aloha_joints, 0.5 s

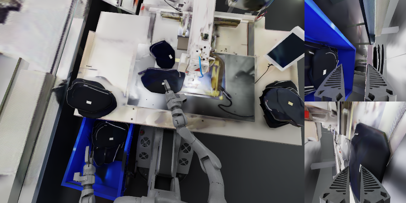R joints -46 -15 -51 -95 119 30 -44, 744 90 505, 84 35 -41, -38 -16 -91, 35. L joints 154 -8 -54 -122 -128 32 0, 190 572 393, 88 29 -38, 36 12 93, 83. Camera 289 110 1719, 24 5 -97, 15 -99 -1
[2.685, -0.137, -0.941, -2.135, -2.233, 0.562, 0.003, 0.70, -0.803, -0.256, -0.894, -1.651, 2.080, 0.521, -0.773, 0.30]

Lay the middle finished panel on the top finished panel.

[2.685, -0.137, -0.941, -2.135, -2.233, 0.562, 0.003, 0.71, -0.957, -0.392, -0.896, -1.934, 1.999, 0.605, -0.842, 0.31]
